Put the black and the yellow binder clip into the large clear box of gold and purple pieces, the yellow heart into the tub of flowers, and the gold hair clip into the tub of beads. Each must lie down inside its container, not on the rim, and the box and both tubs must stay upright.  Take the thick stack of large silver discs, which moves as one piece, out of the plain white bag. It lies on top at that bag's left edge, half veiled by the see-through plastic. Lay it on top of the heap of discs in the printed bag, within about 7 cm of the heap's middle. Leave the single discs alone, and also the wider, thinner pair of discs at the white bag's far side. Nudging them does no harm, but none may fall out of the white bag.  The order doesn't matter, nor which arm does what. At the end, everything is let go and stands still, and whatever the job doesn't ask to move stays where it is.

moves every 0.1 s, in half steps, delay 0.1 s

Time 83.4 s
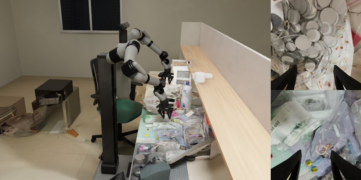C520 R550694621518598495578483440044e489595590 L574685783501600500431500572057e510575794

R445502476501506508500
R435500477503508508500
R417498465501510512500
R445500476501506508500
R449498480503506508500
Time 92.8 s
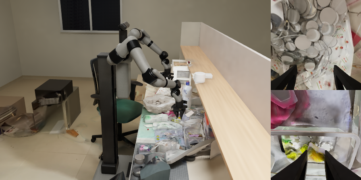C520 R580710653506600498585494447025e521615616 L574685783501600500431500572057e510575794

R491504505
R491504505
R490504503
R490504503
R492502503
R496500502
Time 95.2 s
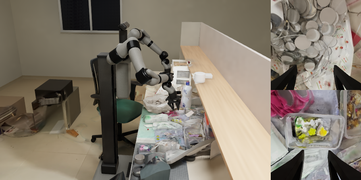C520 R572691653527596497583475450036e511612604 L573685783501600500431500572057e510575794

R492490483
R505498491
R505496493
R505496495
R505496495
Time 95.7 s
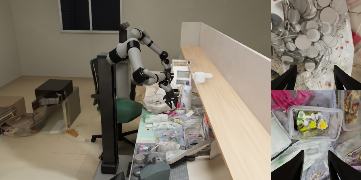C520 R569688652530595496582472450036e507611601 L574685783501600500431500572057e510575793

R504498496
hold
hold
hold
hold
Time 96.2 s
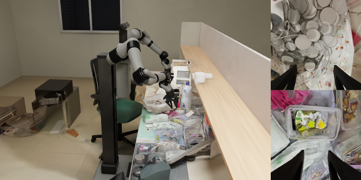C520 R570688651530595496582472450036e507611601 L574685783501600500431500572057e510575793

hold
hold
hold
hold
hold
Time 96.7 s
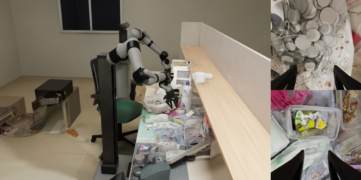C520 R570688651530595496582472450036e507611601 L574685783501600500431500572057e510575793

hold
hold
hold
hold
hold
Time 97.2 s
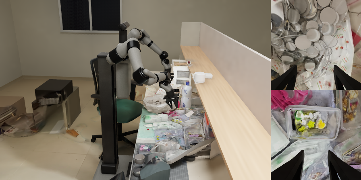C520 R570688651530595496582472450036e507611601 L574685783501600500431500572057e510575793

done
